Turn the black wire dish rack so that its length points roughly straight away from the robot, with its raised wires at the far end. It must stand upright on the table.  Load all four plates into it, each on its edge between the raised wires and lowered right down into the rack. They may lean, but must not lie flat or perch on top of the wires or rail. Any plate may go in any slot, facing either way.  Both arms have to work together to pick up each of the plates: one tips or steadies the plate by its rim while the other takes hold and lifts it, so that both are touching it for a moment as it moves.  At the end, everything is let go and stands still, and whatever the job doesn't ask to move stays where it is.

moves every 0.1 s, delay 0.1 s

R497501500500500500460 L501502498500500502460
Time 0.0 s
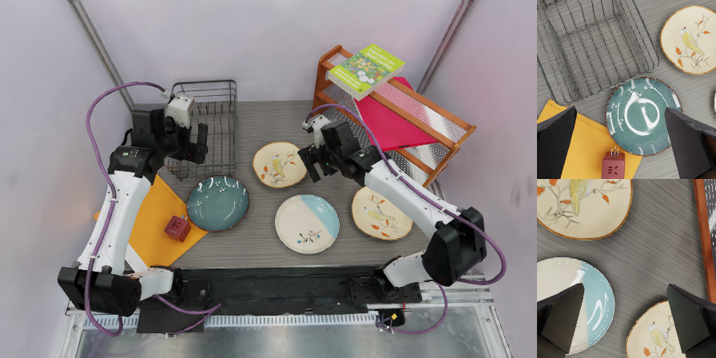C559 R539699384478574564583480552088 L446673379526554580595502468088

R493501501500500500460 L502504496500501503460
R484504502499499500460 L506510490500502507463
R475506504498499500460 L510514484501504511489
R465505507498499500460 L512517476502506516493
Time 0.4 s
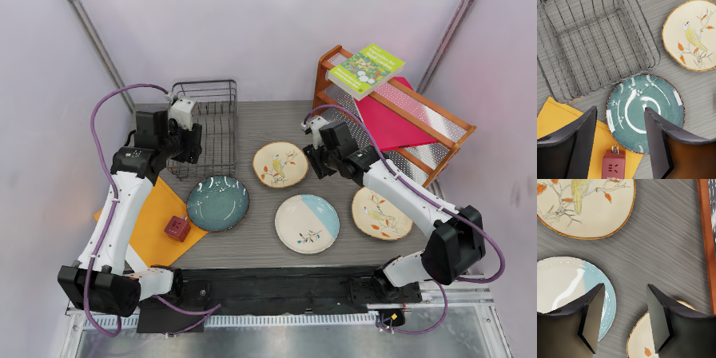C559 R537701384478575562582480554037 L447676378525557578594505467043

R459500510500500501470 L511517473504506519500
R456495512501501502492 L509517473505506522500
R456495512502502502500 L506519473505505523500
R456496512501503502500 L504520475505505523500
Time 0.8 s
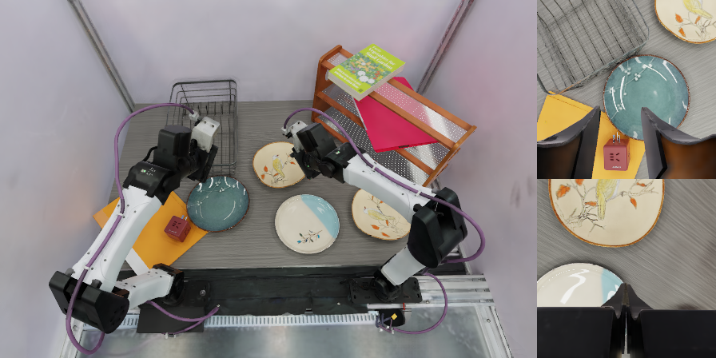C559 R525706384476579557579481559000 L453684369523561576588520457039

R457498511501503502500 L501521475505504524500
R457499510501503502500 L500522476506504524500
R458501508501502501500 L499522476506504524500
R459502508 L498524476507504524500
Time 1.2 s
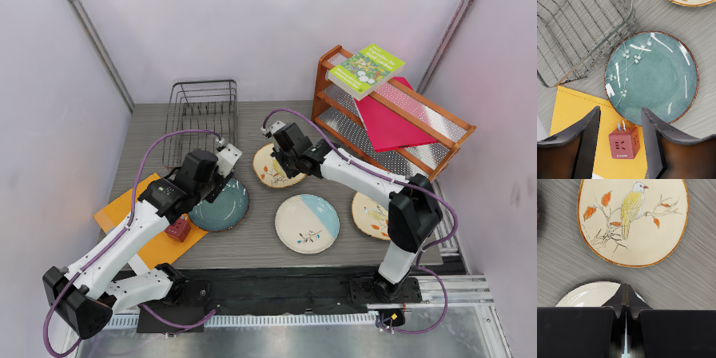C559 R512709386475580555578482560000 L457692359516564575577540450039

R459503507501502501500 L497523476508504524500
R459503507501503501500 L495523476508505524500
R459503507501503501500 L494522477509505523500
R459504506501503501500 L492522478509504523500
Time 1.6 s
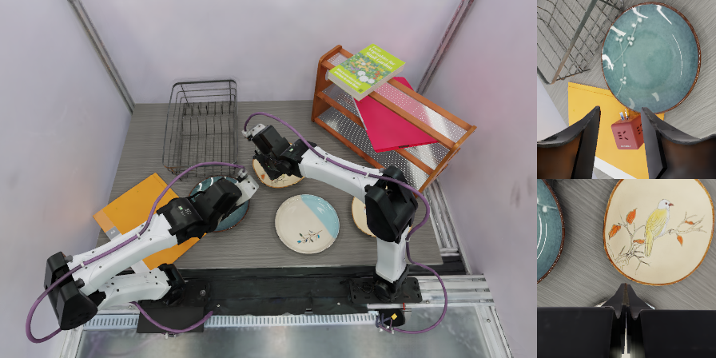C559 R499713387475581554577483562000 L459702350510564576558558443039

R460506505 L491523477510504522500
R462508504501503501500 L490525479510504522500
R463510504501503500500 L489527480510504523500
R475505504 L489516489509501516500
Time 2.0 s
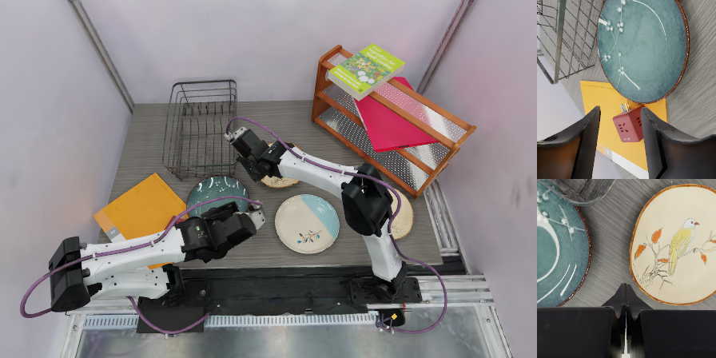C559 R486718388475581552576483563000 L460711342505561579537572441039

R479505504501503500500 L490513492509501514500
R483505503 L490511495510501512500
R482505505501503500500 L491513494509502513500
R484503504 L493510496508501510500
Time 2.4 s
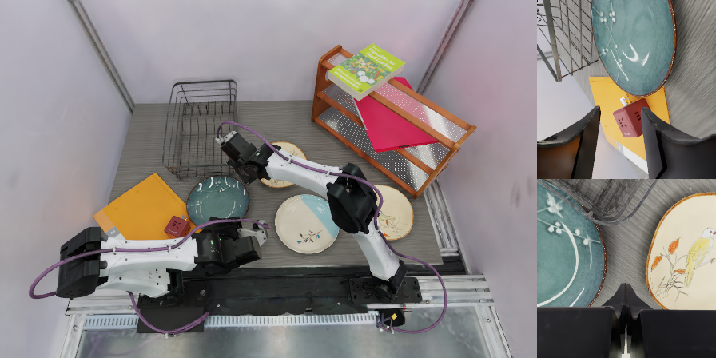C559 R480723388476582551576484563000 L458718338500558581521580443039

R487503502 L495505499508501507500
R490502502 L496503501508501505500
R490500503502502501500 L497504500507501505500
R489500504502502501500 L497504500507501505500
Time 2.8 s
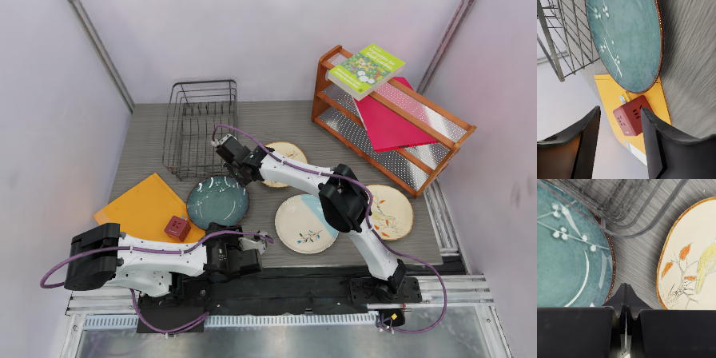C559 R477727388477584550576483563000 L457722337498556583512583445039

R488500504502502501500 L498503500506501505500
R490497503502502501500 L498500501506501503500
R490497502502502501500 L497500501506501503500
R491498502502502501500 L497501501506501504500
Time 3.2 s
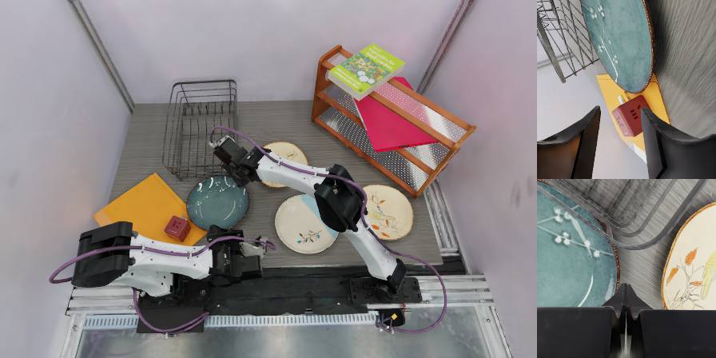C559 R476729388477584549576483563000 L457724336497554584506584446039

R492497502502502501500 L497500501506501504500
R493497502502502501500 L497499502506500503500
R494495502502502501500 L498495503505500501500
R494493502503503501500 L498494503505499500500
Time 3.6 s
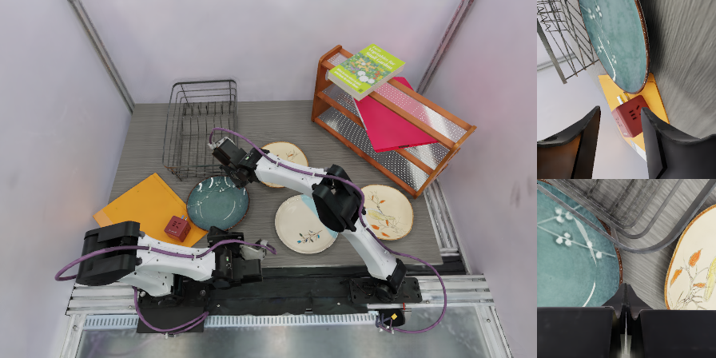C559 R475731388477584549575483564000 L456726336497553585503585447039

R494492502503502501500 L498494503505500500500
R494492502503502501500 L498494503505500501500
R495494502502502501500 L498495502504500501500
R498496502 L499496501
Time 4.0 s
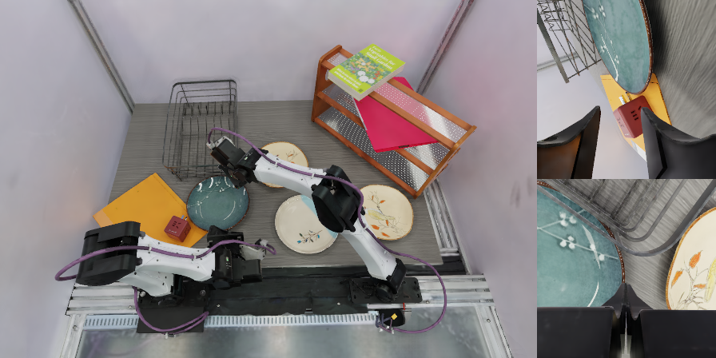C559 R473729388477583550576483563000 L456725336497551586503586449039

R501500502 L499498501
R503502501
R502502500
hold
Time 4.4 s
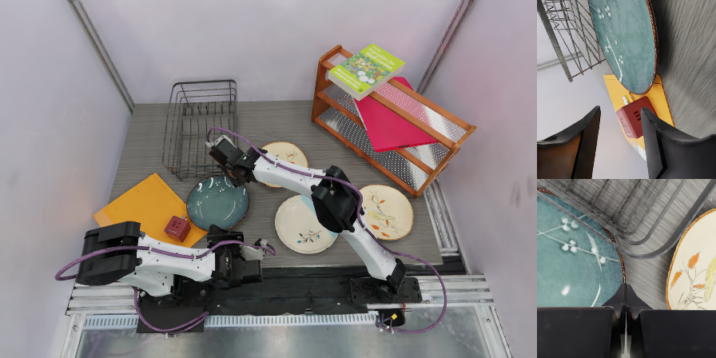C559 R473728389477583552577483561000 L456724336497549587504587451039

hold
R498510499 L498506501
R495519498 L497512503
R496527498 L497524506
R496532497 L499532509
R497530497 L502534513
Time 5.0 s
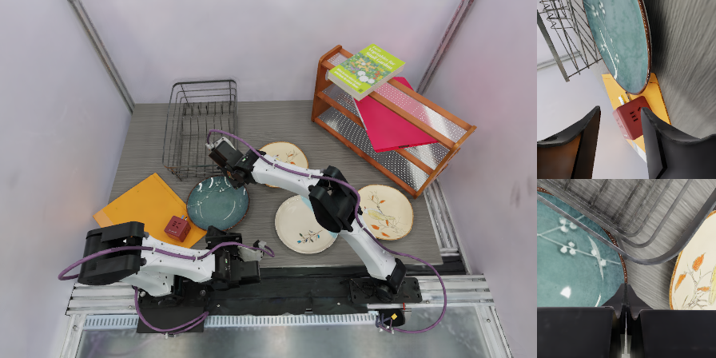C559 R473732389478583551577483561000 L454728337495549587501587451039

R497526499 L506532516500501496500
R495519500 L511524520500501494500
R496516500 L514518523500502493500
R498514499 L517510518500503493500
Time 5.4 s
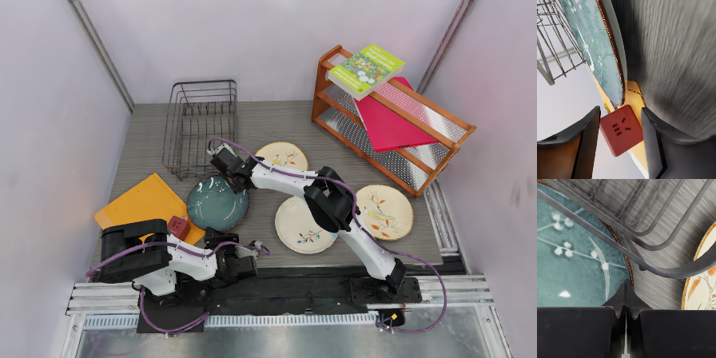C559 R472738388478583551577483561000 L450738341491549587500587451039

R500513498 L517506517499504494500
R502513498 L517504516499505495500
R503512497 L513504515498504496500
R503512497 L510504514498504497500
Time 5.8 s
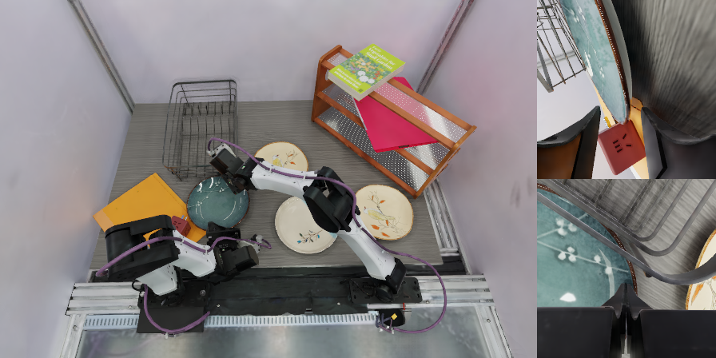C559 R471739389476582552577483561000 L451739346492548588502588452039

R504512497 L512504512497504496500
R505510496 L511504512498504496500
R505509496 L511504512498504496500
R504507496498499498500 L510504512498504497500
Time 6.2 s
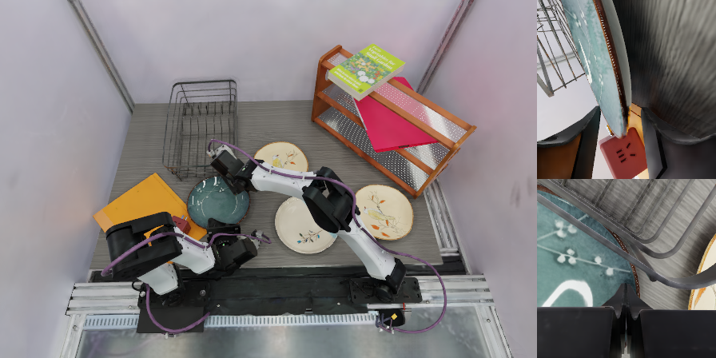C559 R471740389476581553578483561000 L451739349492548587502588452039

R504506496498499498500 L510503512498504496500
R504505496 L511502509498504496500
R503504497 L511502506498504496500
R502503498 L511502504498504496500
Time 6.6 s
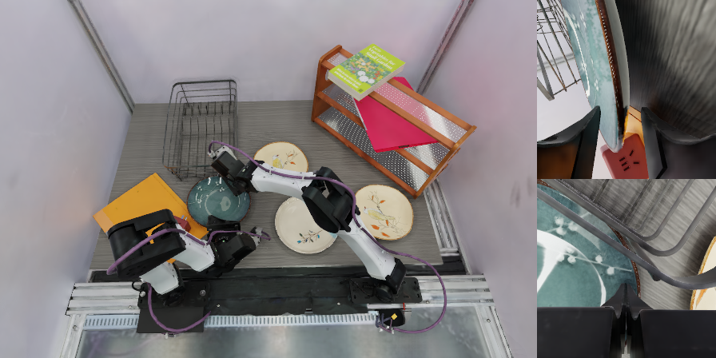C559 R472741389476581553578483561000 L451740351492548587502588452039

R501502498 L510503503498504496500
R502502498 L510503503498503496500
R501501498 L509503503498503496500
R501501498 L508502503499502497500
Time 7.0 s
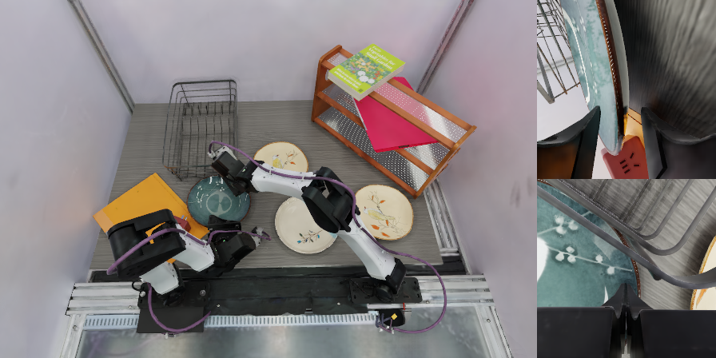C559 R472741389476582553577483561000 L452740352494549587502587451039

L506501502499502498500
L504500501
L503500501
L502500500
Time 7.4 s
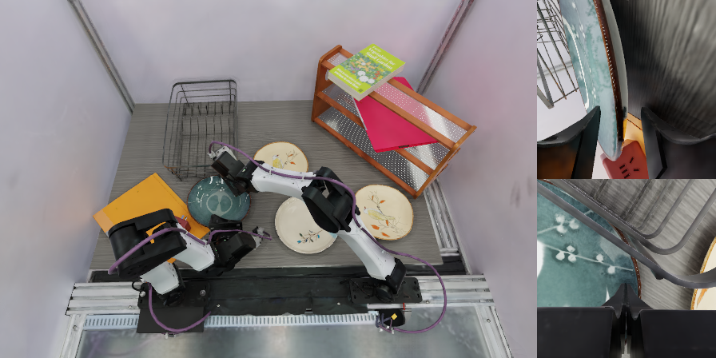C559 R472741388476582552577483561000 L453740352496550587502587450039

L502500500
hold
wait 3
L501500501500500499460
L501500501500500499460
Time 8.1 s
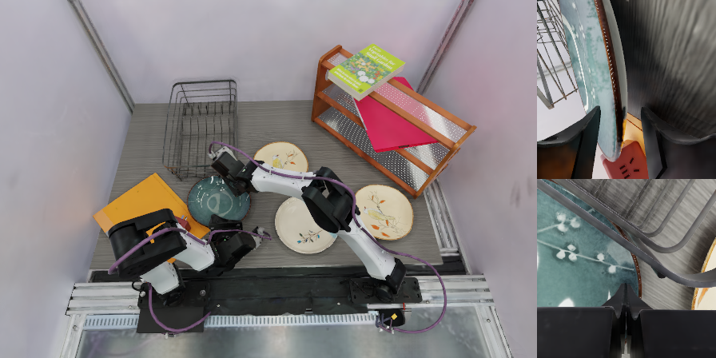C559 R472742388477582552577483561000 L453740352496550587502587450033

L500499502501499499474
R505506499 L497503500498500500491
R504505500 L497502500498499500491
R504505500 L497500499499499500491
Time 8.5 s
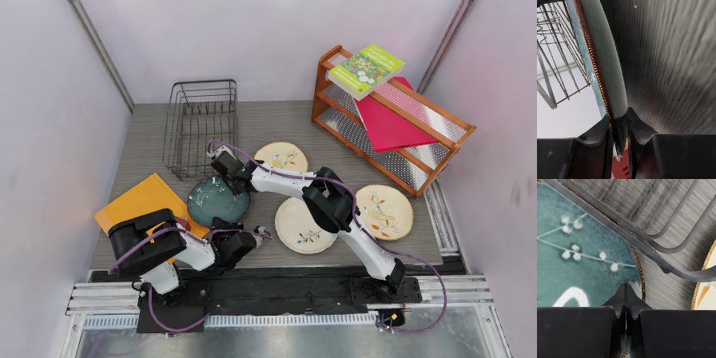C559 R471740388475582552577484562000 L454739353497548587502587452009

R503503500 L499497498
R503501500 L500493496
R503499500 L503488493
R503495500 L506486489
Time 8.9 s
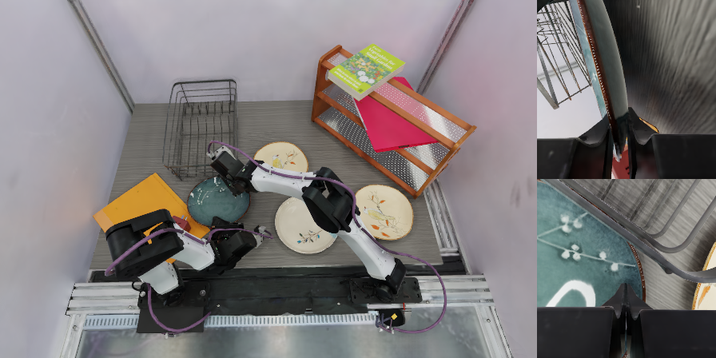C559 R471741388475582552577484562000 L454738353496550587501587450009

R504489503 L508483487
R506482508 L510479486501498497492
R508467515 L511475485503497497492
R509452521503502503500 L510471485504496497492
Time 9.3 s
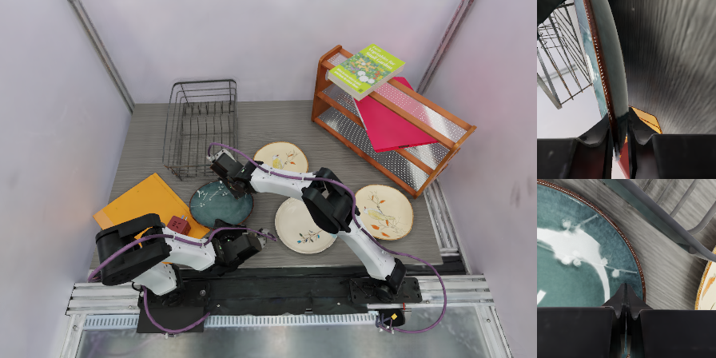C559 R473742384479586547575483564000 L457735348498554584499584446009

R512441529505502504500 L510464485506496497492
R511430535507502506500 L506457487508495498492
R502434530509501509500 L499462494510494500492
R501432530509500510500 L495463499510494500492
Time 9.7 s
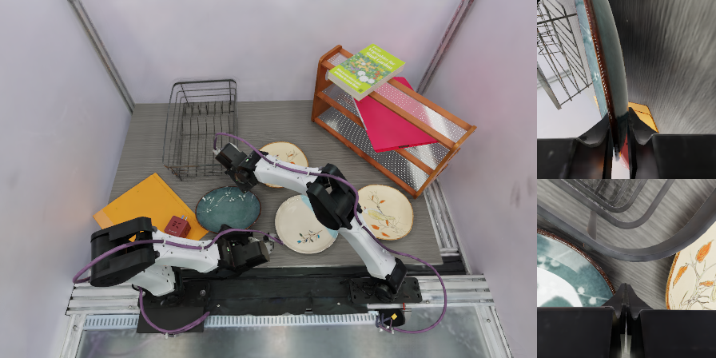C559 R480739389485588544576481563000 L463731343502558581502581442009

R504430531509499511500 L493465503511494499492
R499430529510499512500 L493467505511495500492
R493433526512499513500 L497469506512496499492
R499436528512500512500 L502461505511497496492
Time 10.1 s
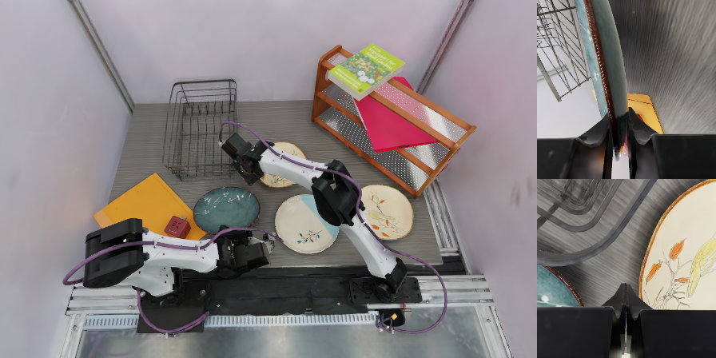C559 R485736393487590542575481563000 L463728341500559581505581441009

R505436531512499513500 L505452503511497493492
R512435537513499513500 L508440501510496488492
R508436534513500513500 L506448503511496490492
R511438536513500512500 L503449502510496490492
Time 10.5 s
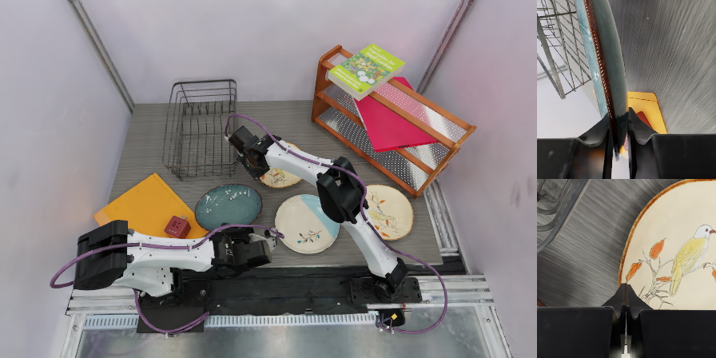C559 R491733397487590541575482563000 L466720340504559581514580441009

R510442535513499512500 L499451501508496491492
R513444535513498512500 L501443500508495488492
R516442537513498512500 L504435503508494483492
R519440541514498512500 L503433504508494481492
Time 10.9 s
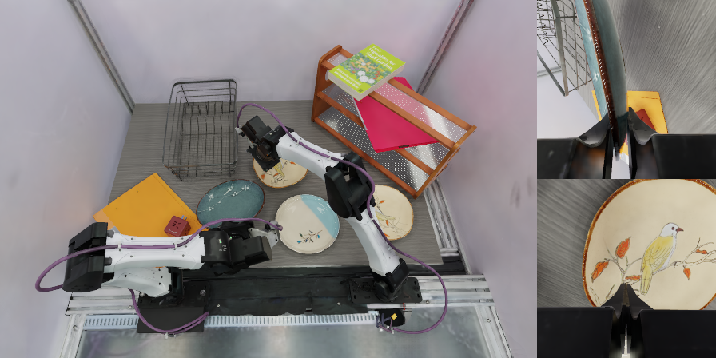C559 R499732403486591540576483563000 L468710338510559580524577441009

R519438544515499512500 L498437508507493481492
R519439542515498511500 L495439510506492481492
R507441534516498511500 L494441517506490479492
R497441526516497511500 L493441523505489477492
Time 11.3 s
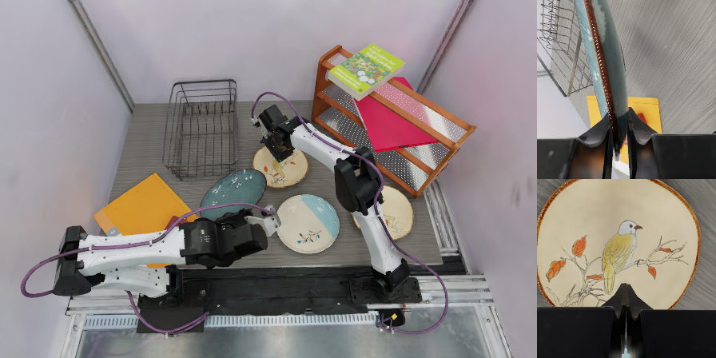C559 R509731410486591539577485562000 L471696338519557580541569441009

R488441521516497511500 L492445529505488476492
R485442519516497511500 L493447533505489475492
R485443519516498510500 L495449538505490474492
R486443519517499510500 L499450541506491473492
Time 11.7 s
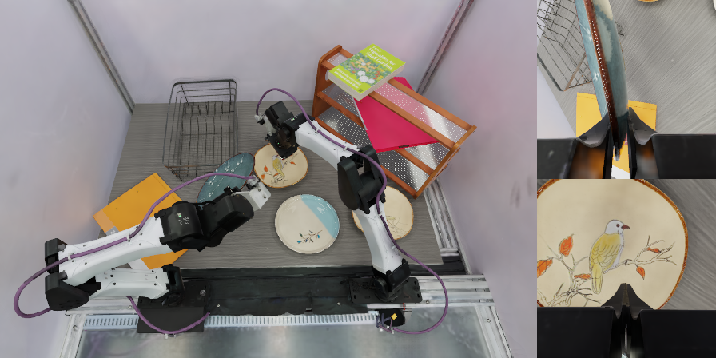C559 R511730412485591539576486563000 L468687344519557580561557445009

R486445518516499510500 L502449544507491472492
R488452517514500509500 L505447546508492471492
R490466512510500506500 L505447548508493470492
R494485507505500503500 L506448551509493470492
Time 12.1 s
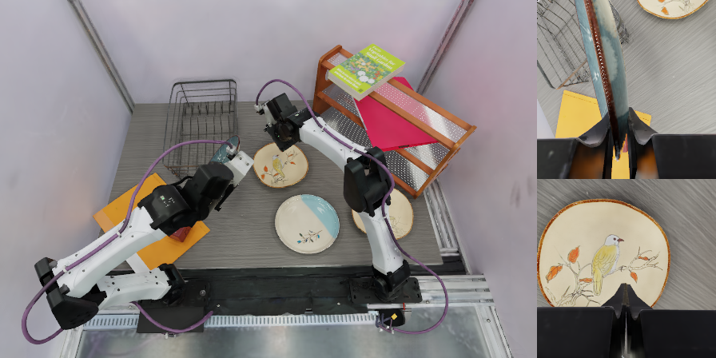C559 R509718416478585549577485562000 L464681354520557579578540452009

R498502502 L504449551509494469492
R501510498 L504447551510494469492
R501510498 L503445552511494467492
R502510498 L502443553513494467492
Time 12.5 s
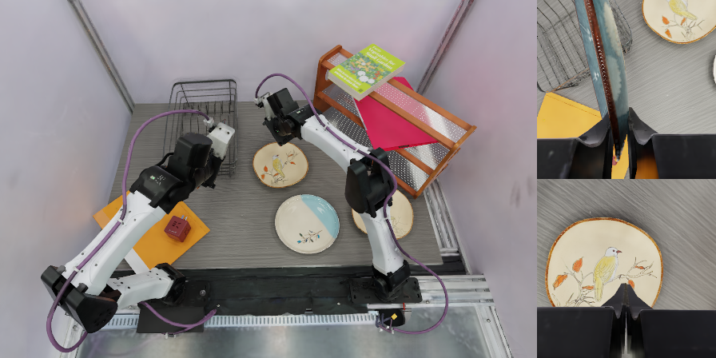C559 R507713418475581552577484561000 L460678366523559578591516461009

R502510498 L501443554515495466492
R502510498 L500442555516495467492
R502510498 L499442557516496468492
R502509498 L505442545518499475492
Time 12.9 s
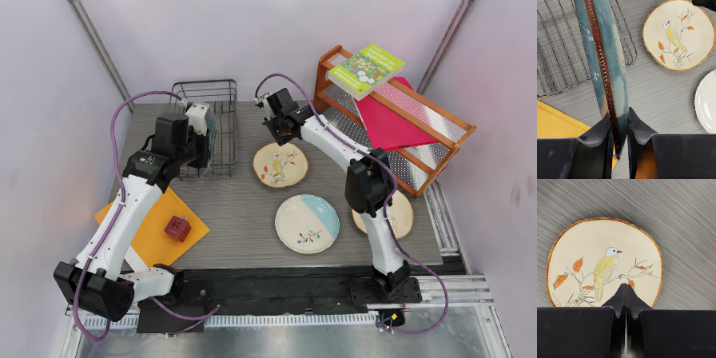C559 R507713418475581552577484561000 L456677376527557578596494471009

R502509498 L505441546519499476492
R502509498 L503442547520499476492
R501507499 L499441554520498473492
R501505499 L499443548521498479492
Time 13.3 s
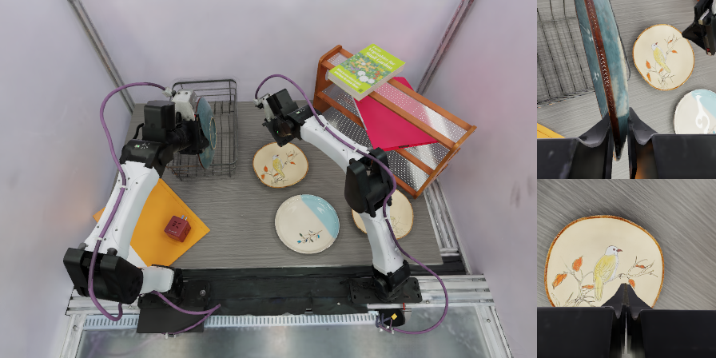C559 R507715417476582551577484561000 L454676386533553578594474478009

R501502499 L501447548521499484492
L506447549522501488492
L509450555523503491492
L508455561523503493492
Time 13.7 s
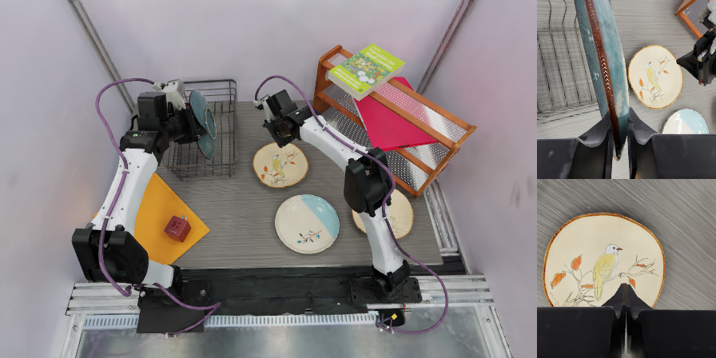C559 R508716417477583551577484562000 L452677396535550579591461484009

L504458562523502496492
L503458561523501497492
L503456561524502497492
L503454561524502498492
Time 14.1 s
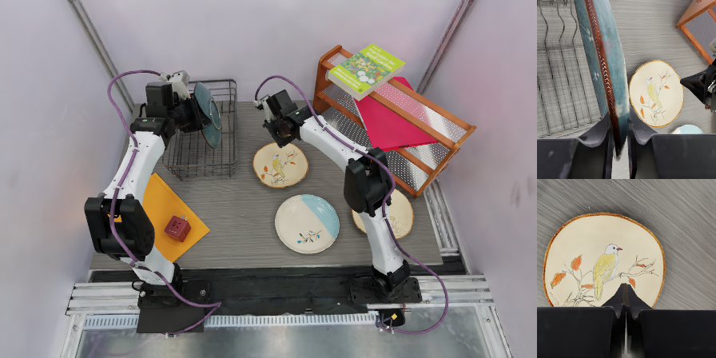C559 R508716417477583551577484562000 L453683411536550579590459485009

L503449548524502498492
L503449545524502498492
L503449540523502498492
L502449541523502498492
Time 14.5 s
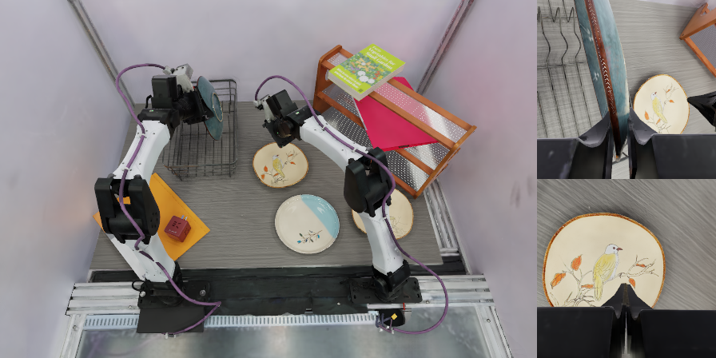C559 R508716417477583551577484562000 L454685421537549579590458484009

L502450541523502498492
L501452536522501498492
L502450532522501498492
L502447530522502498492
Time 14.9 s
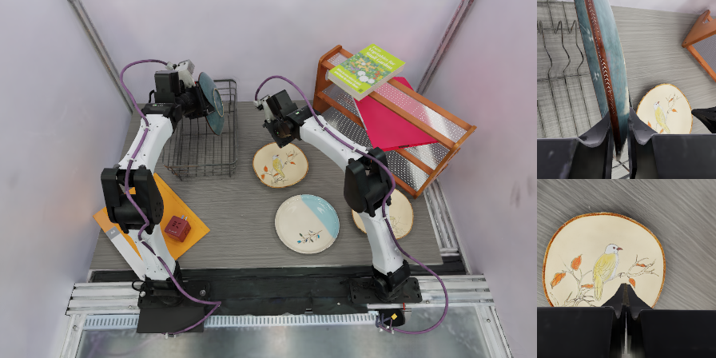C559 R508716417477583551577484562000 L453688427537549579589458484009

L502445529523502499492
L502444528523502499492
L502446527522502499492
L502448527522502499492
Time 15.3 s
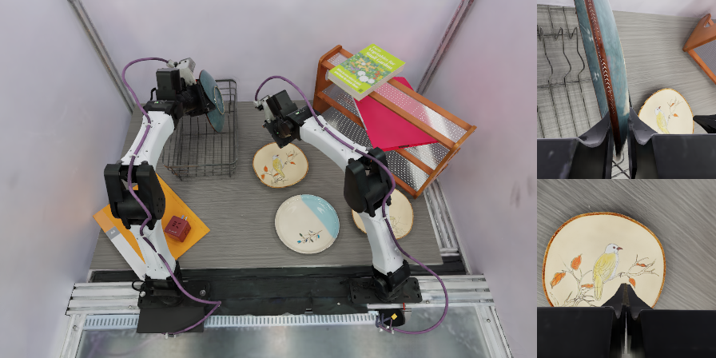C559 R508716417477583551577484562000 L454688430537548580589458484009

L502448525522502499492
L502448521521502499492
L501446519521502499492
L501444519522502499492
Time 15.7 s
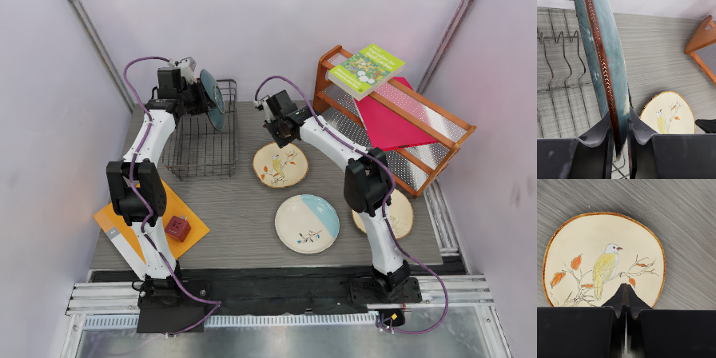C559 R508716417477583551577484562000 L454689432537548580589458484009

L501444518522502499492
L501446518521502499492
L502448517521501499492
L501454516519501499492
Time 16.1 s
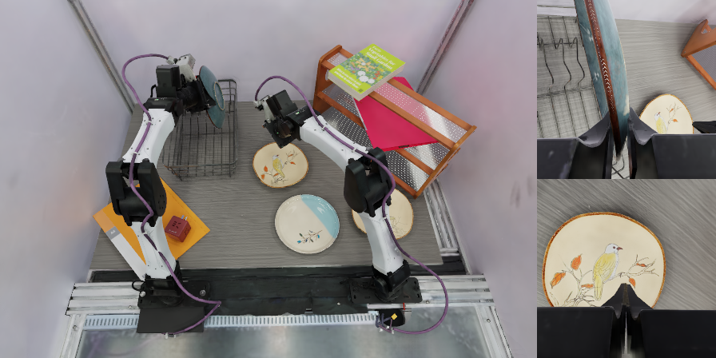C559 R508716417477583551577484562000 L454685433537545581589458482009

L501465512515501499492
L501474507511501500492
L500480505509500500492
L499484503507500500492
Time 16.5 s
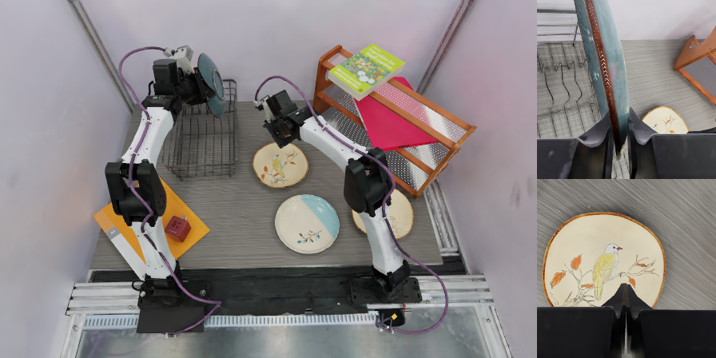C559 R508716417477583551577484562000 L454679436539536585588459477009

L499488501505499500492
L499492499
L499495497
L499498497
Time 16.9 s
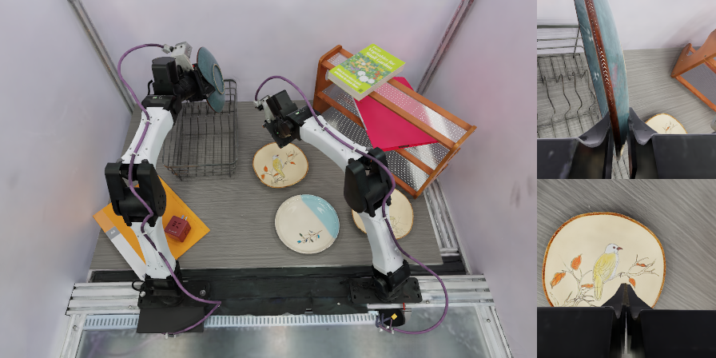C559 R508716417477583551577484562000 L454676438539532586588460475009

L499502498
L499506499
L499510500
L499511500497499501492
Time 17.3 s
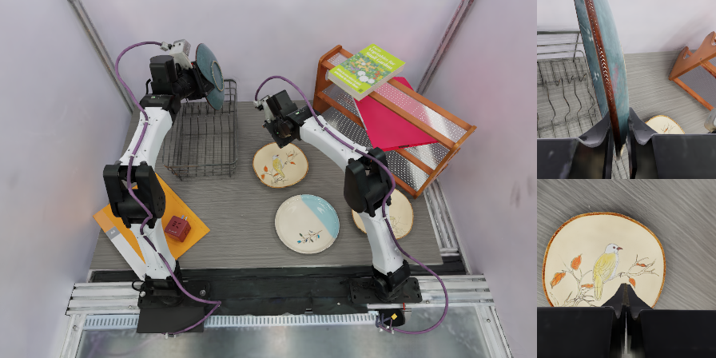C559 R508716417477583551577484562000 L454673437539530587588461474009

L499510500
L499508500
L500507500
L500507500
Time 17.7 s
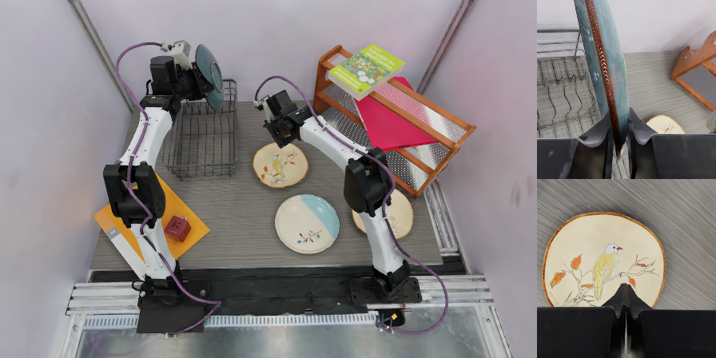C559 R508716417477583551577484562000 L454674437538530587588461475009

L500507500
L500506500
L501506499
L501506499
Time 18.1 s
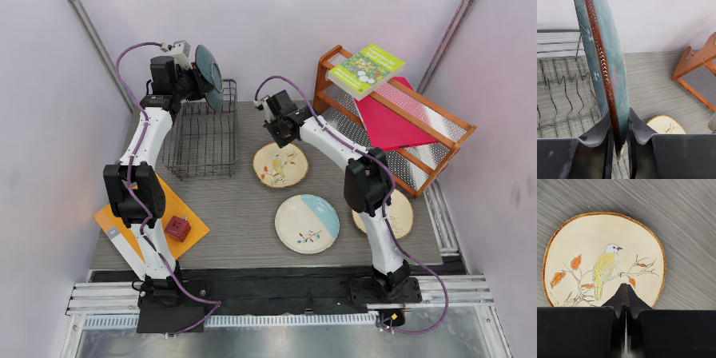C559 R508716417477583551577484562000 L454674437538531587589461475009

L501505500
L500504500
L500503501
L500502501
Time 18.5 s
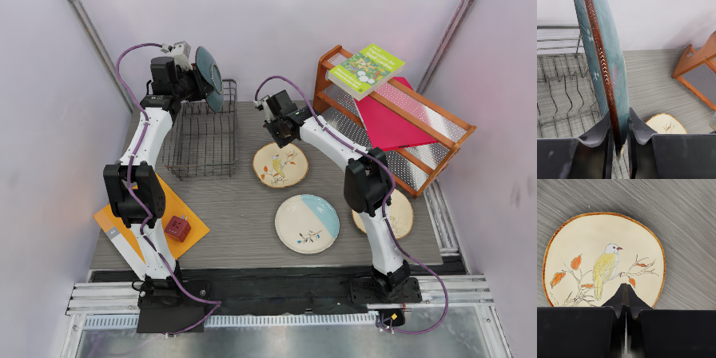C559 R508716417477583551577484562000 L454675437538532587589461476009

L500502501
hold
L500506505499501500492
L500510509498501500492
L501514513497502499492
L501516516497502499492
L501513513
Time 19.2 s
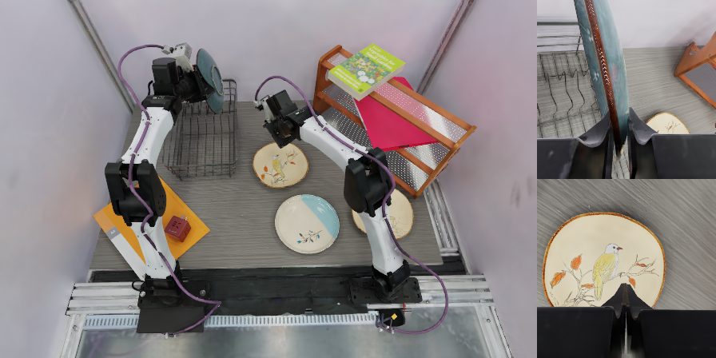C559 R508716417477583551577484562000 L454679438538534586589461477009

L501508508
L501503505
L501503504503502499492
L500514506501502499492
